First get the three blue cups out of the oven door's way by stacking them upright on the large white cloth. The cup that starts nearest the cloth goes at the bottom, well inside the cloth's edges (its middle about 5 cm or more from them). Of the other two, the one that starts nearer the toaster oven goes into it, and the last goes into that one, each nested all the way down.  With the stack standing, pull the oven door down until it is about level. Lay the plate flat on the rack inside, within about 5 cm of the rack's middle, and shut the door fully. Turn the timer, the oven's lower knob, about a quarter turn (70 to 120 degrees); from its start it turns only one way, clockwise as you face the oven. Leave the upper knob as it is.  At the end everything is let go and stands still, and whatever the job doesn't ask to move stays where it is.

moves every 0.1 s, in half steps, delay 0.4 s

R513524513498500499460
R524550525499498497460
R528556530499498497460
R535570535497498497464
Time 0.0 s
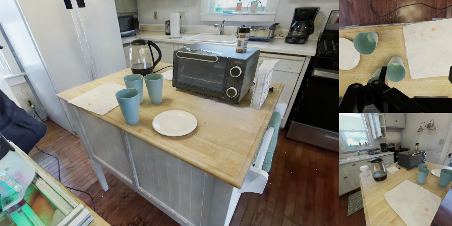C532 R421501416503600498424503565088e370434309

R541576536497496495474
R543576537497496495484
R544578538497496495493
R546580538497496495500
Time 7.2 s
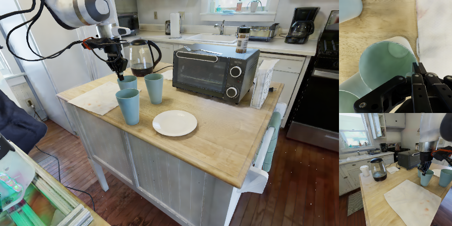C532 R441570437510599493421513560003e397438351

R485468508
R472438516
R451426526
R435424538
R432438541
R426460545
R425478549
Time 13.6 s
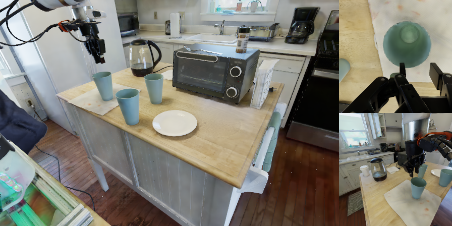C532 R418553455513599493422514561041e391438353

R583512498500502506500
R583514502502502507500
R584514507502502507500
R587516510503504505500
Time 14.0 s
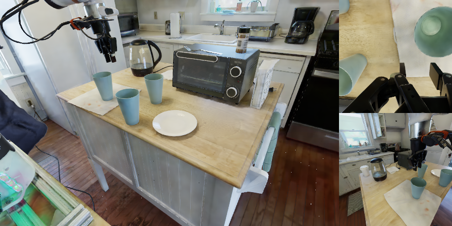C532 R432553450512599491423515562041e394438351

R591518511504504506500
R591518513504502506500
R588518514504502506500
R581518516503502505500
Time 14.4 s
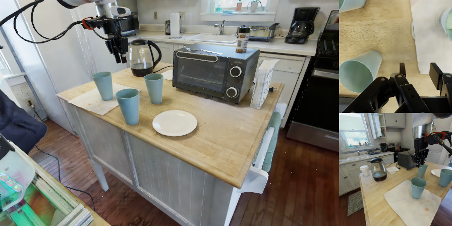C532 R445553446512599490424515564041e397439351

R570518519
R558518521
R549516523
R541516522
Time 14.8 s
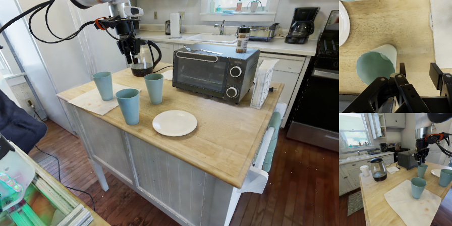C532 R459553443511599490425515565041e401440352

R535514522
R529514520503502503500
R527514521
R527514521
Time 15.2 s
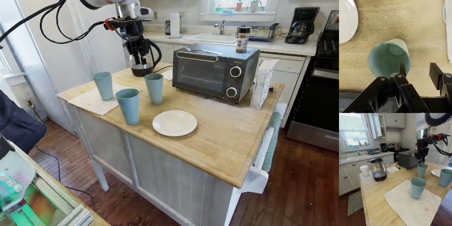C532 R466554442511599490425515565041e404441353

R527514521
R525514521
R520514521
R514514521
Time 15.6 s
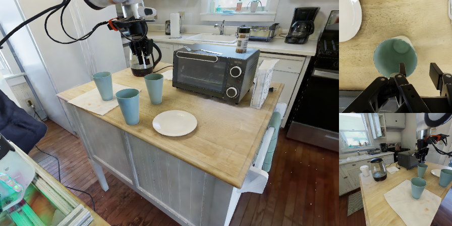C532 R469554441511599490426515566041e405442354

R511514523
R509514524
R509514524
R509514524
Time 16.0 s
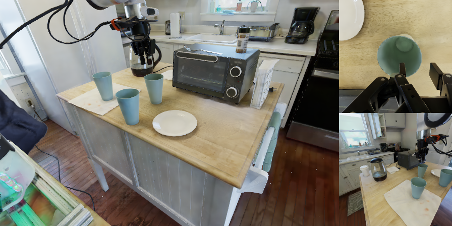C532 R471554441511599490426515566041e406442354

R508512521
R505510516
R503506511
R500500506
R497498501
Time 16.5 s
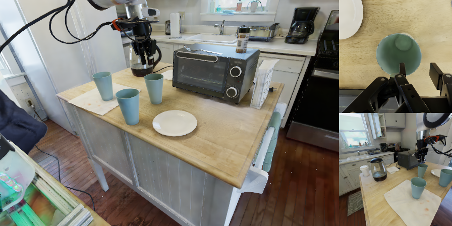C532 R472555442510599491426513566041e407443355

R496496499
R497496497
R497496497
R497496495
